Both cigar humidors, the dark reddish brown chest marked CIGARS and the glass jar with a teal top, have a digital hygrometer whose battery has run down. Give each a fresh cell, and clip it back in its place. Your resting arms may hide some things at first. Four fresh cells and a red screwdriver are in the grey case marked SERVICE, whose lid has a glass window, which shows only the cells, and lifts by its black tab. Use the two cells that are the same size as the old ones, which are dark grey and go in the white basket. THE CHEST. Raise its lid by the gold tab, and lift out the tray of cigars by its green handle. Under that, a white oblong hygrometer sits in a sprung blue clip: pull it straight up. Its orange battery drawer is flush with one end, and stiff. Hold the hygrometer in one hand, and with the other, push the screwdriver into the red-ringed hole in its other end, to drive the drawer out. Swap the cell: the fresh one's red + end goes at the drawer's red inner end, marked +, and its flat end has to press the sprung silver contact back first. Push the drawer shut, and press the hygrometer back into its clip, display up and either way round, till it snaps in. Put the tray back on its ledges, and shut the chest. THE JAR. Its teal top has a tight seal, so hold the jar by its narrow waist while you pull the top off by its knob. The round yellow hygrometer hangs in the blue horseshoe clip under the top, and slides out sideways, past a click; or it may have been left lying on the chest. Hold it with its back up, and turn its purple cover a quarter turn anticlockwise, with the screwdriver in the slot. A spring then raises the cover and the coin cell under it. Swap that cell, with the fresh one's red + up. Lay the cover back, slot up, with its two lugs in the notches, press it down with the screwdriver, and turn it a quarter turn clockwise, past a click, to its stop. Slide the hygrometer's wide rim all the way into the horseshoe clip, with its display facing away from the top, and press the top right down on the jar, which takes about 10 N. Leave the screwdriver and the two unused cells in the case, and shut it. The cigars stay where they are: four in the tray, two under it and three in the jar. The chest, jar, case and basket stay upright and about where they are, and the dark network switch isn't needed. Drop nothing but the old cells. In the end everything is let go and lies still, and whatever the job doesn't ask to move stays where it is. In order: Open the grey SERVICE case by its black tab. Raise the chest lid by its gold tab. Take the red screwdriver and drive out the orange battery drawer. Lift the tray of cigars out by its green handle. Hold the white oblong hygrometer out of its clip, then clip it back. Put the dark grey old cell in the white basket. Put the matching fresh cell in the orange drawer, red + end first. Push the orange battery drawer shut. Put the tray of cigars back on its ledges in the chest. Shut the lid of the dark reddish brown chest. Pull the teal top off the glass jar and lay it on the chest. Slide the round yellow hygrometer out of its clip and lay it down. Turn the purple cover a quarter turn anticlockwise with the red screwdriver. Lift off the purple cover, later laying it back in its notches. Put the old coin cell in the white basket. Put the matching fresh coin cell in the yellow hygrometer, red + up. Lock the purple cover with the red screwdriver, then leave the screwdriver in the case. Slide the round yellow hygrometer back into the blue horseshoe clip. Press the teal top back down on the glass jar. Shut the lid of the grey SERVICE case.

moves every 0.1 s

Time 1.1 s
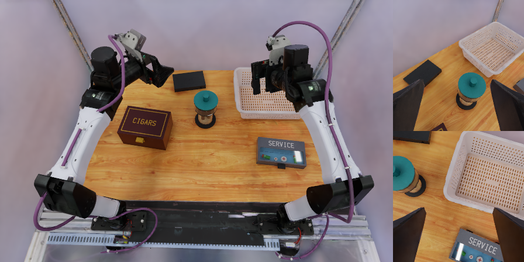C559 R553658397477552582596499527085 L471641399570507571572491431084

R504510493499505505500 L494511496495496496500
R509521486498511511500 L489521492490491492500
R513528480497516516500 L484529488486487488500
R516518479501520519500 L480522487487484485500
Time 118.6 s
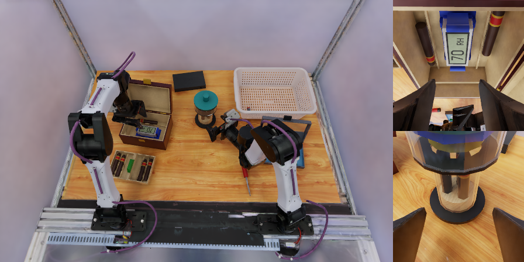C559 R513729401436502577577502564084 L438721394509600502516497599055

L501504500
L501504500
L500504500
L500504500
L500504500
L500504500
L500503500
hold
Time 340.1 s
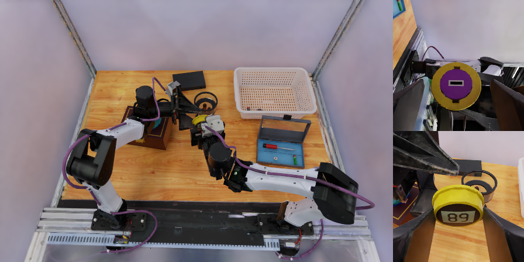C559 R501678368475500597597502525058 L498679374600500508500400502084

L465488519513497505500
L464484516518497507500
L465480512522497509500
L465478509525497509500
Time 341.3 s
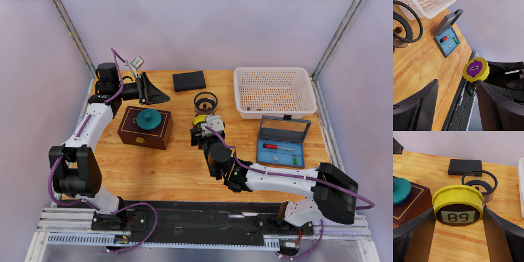C559 R500678367475500597597502525058 L472671386595514527526418449049

L472496505528494511500
L473499505528493511500
L474504503527493511500
L474511502526493511500
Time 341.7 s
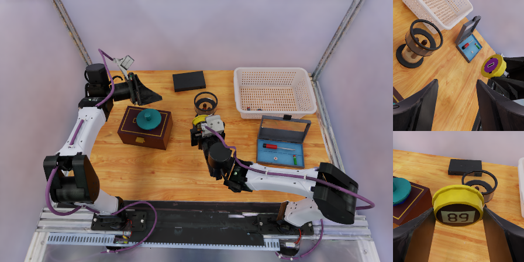C559 R500678367475500597597502525058 L464670388592514538538439431049

L474516503526493511500
L474517504527493511500
L475518504528493512500
L476518504529493512500
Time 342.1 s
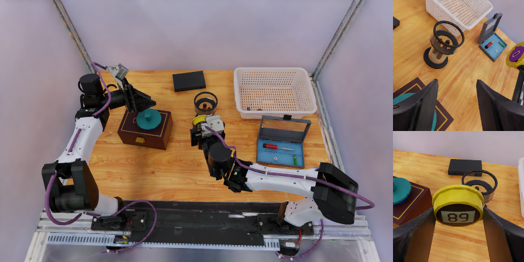C559 R500678367475500597597502525058 L457676388588513546547458422049

L476521503530493512500
L475524502530493512500
L475529502527493510500
L475529502524494509500
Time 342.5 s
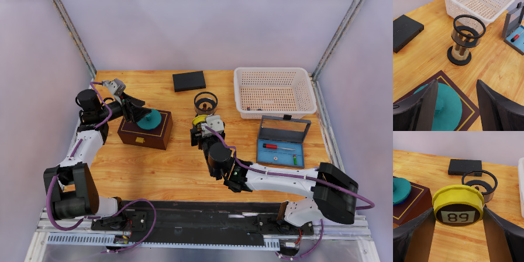C559 R500678367475500597597502525058 L451686388584510554555480419049

L479524502520495508500
L483521502516497506500
L487520501511499504500
L489523499506500503500
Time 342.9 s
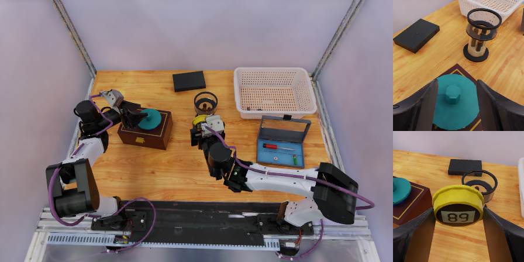C559 R500678367475500597597502525058 L446692389581506559559494419049

L491521497504500502500
L493518496503501501500
L494517495
L494517495
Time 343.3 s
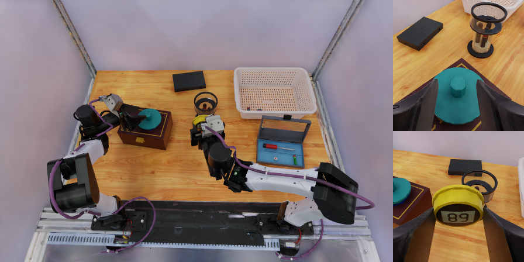C559 R500678367475500597597502525058 L444696389581505559559497419049

L495516495
L496516495500501501500
L496517494
L496515494
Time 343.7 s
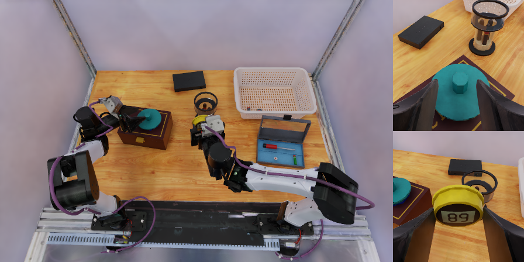C559 R500678367475500597597502525058 L443698389581505559559499419049

L497513495
L498511495
L499510495
L499510495
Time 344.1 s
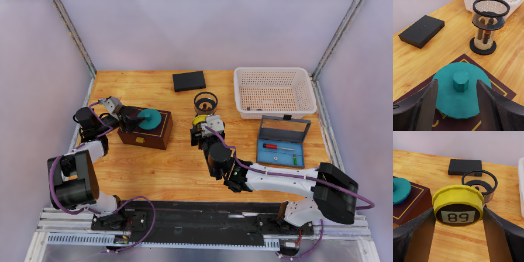C559 R500678367475500597597502525058 L442698389581505559559499419049

L499511495
L499509496
L499506497
L500502498
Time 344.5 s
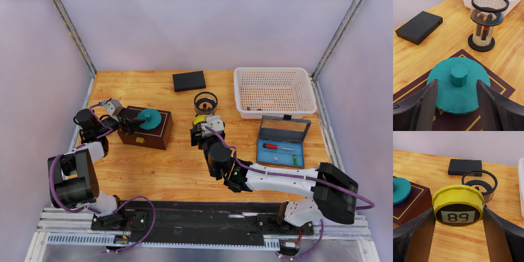C559 R500678367475500597597502525058 L442701388581506559559498419049

hold
hold
hold
hold
L505506504500496500500
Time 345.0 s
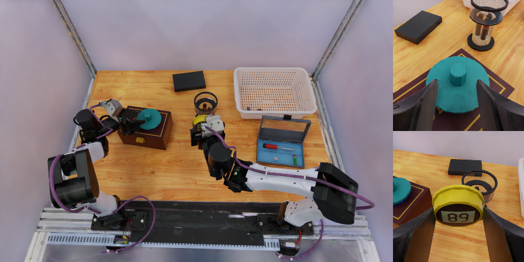C559 R500678367475500597597502525058 L442701387581506558559498419049

L509511506500493500500
L510511507500493500500
L511509511500493499500
L508504514501493499500
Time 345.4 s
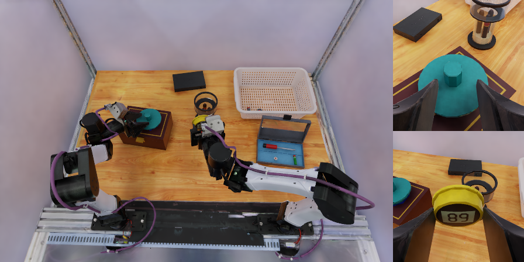C559 R500678367475500597597502525058 L445705388579506561561499421049

L507504514501493499500
L506502511500495499500
L505501510500495499500
L505500510500496499500
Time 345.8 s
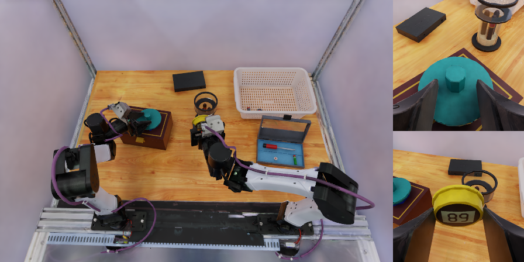C559 R500678367475500597597502525058 L447707390577506563563499423049

L506501511500497499500
L507502511
L506500511
L504496510
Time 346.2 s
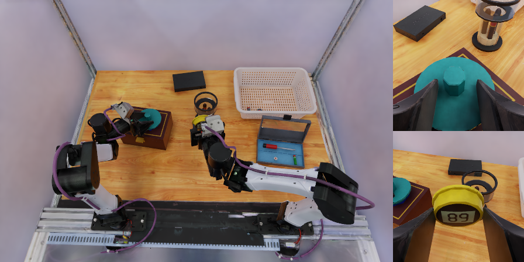C559 R500678367475500597597502525058 L449709391577507563564499423049

L503494508
L501494508
L501494507
L501494507
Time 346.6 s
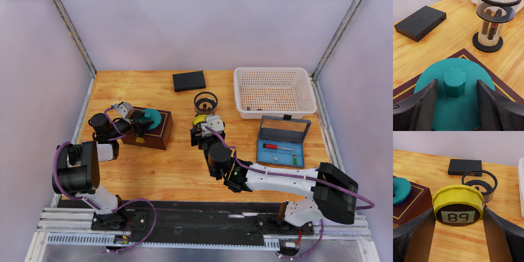C559 R500678367475500597597502525058 L449709391577507564564499423049

L501494507
L501494506
L500495505
L500496503
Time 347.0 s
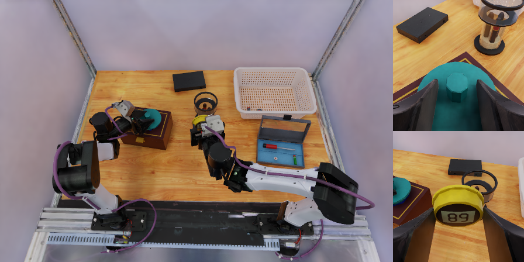C559 R500678367475500597597502525058 L449708393576506565565498424049

L500498501
hold
hold
hold
R487501495501505495490 L500500500500500500460
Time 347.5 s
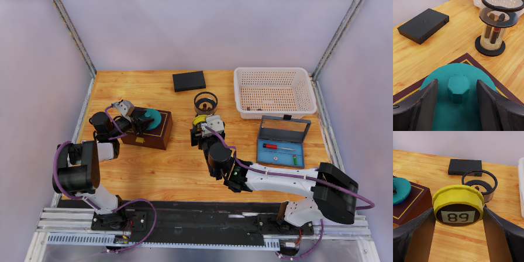C559 R500678367475500597597502525058 L449707393576506565565498424043

R475502489502511489490 L500500500500500500460
R464503485503516484490 L500492500500500500463
R465506485504520481490 L500485500500500500476
R486504493504518486490 L504478501498501499476
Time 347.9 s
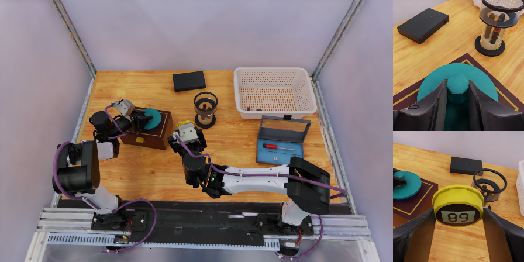C559 R485680362481500598597487518058 L449707393576506565565497424024

R503499499503515493490 L509472501498501499476
R515496503502511497490 L519469502494503497490
R513494504501508500490 L528472502489504495490
R509495503501505501490 L534477502482505493490
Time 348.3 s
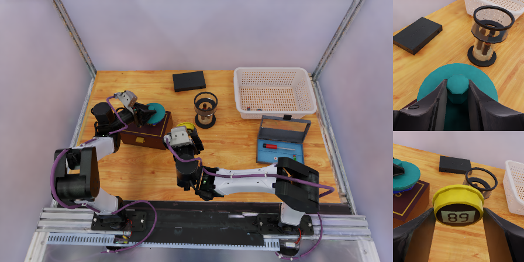C559 R486680361490499599598482510058 L456698395579507561562493422024

R506497503501504501490 L536482501477505491490
R505497503 L536485499474506490490
R503498502 L535487498472506490490
L535491497471506489490
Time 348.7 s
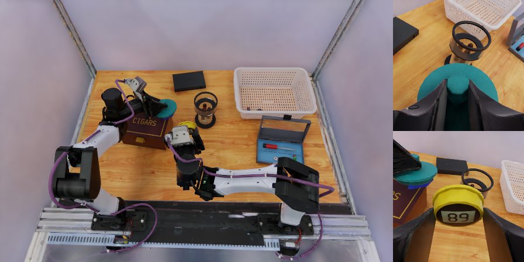C559 R487679362492498600598483507058 L466692396583511554555475420024

L535495496469506489490
L535496494469507489490
R499502501 L534494493469507490490
R499502501 L533491491471508489490
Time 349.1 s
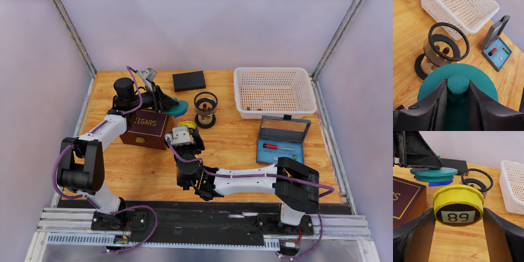C559 R488679362493498600598483507058 L479689397588516544545447428024

L533490489471509489490
L533490486471510488490
L532490485471510488490
L531489483472511488490
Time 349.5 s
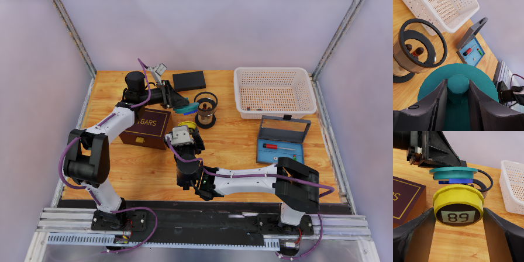C559 R488679362493498600598483507058 L488687396592517535536429440024

L529488483472511488490
L526487483472511488490
L524487482472511487490
L521487482473511487490
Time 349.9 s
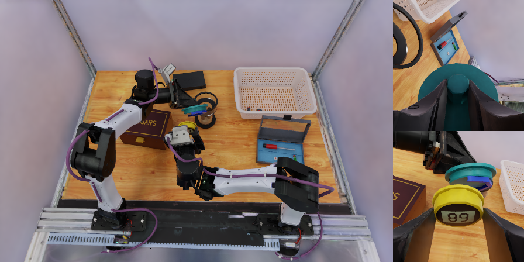C559 R488679362493498600598483507058 L497686392596514523523410462024

L519486482475512487490
L513485486483510490490
L510484486484510490490
L508485486486509490490
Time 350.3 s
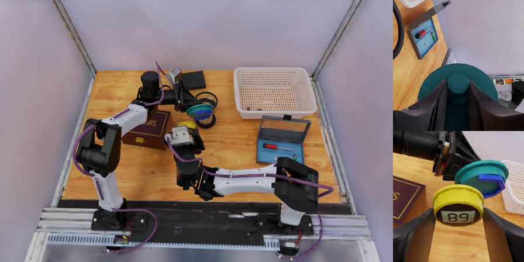C559 R488679362493498600598483507058 L502685390598509515512403481024

L507486487487509490490
L506490486488508491490
L504494484488508493490
L502497483488508493490
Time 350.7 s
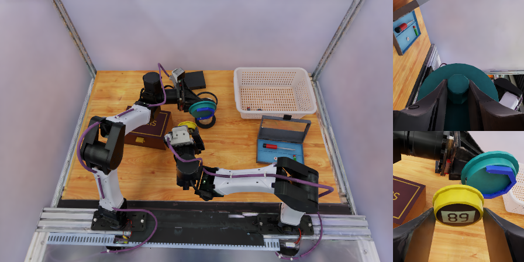C559 R488679362493498600598483507058 L504681388600502509503400491024

L502502481487508494490
L501505483489507496490
L499505487492505497490
L498503489495504499490
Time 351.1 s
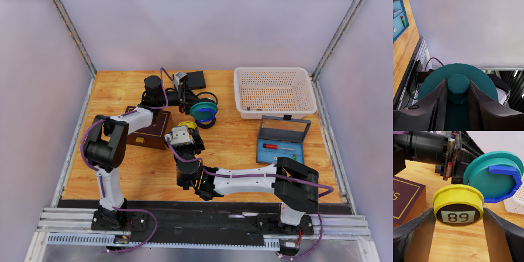C559 R488679362493498600598483507058 L505681386600498505498400499024

L497503491497503499490
L497505492497502500490
L497506492497502500490
L498506494
